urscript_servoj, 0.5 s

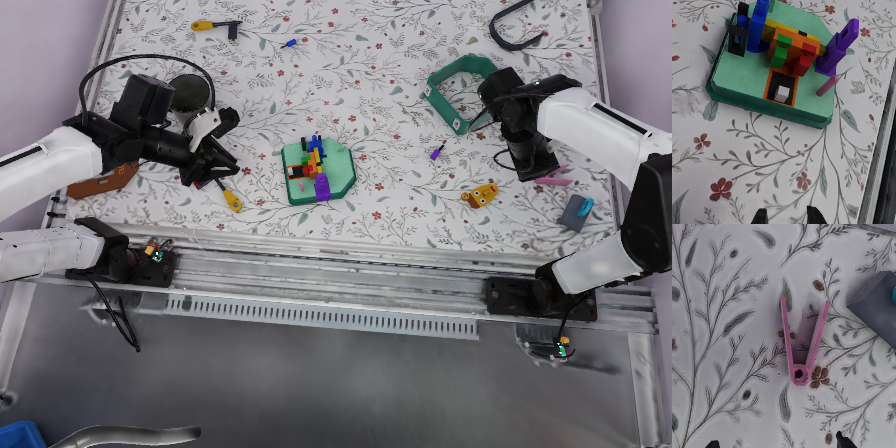R joints 25 91 57 -62 31 100, 253 -374 83, 15 -50 -85, -96 -28 0, 55. L joints -24 66 32 -25 38 22, 188 198 100, 11 -73 -68, -87 -40 29, 18. Camera -154 -21 854, 31 2 -95, 8 -100 1
servoj([0.4372, 1.5865, 0.9938, -1.0755, 0.5374, 1.7523]) # right
rq_move(103) # right
servoj([-0.4269, 1.1511, 0.5556, -0.4286, 0.6645, 0.3757]) # left
rq_move(205) # left

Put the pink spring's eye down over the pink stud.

servoj([0.3834, 1.5619, 0.9611, -1.0754, 0.5138, 1.7667]) # right
rq_move(100) # right
rq_move(206) # left
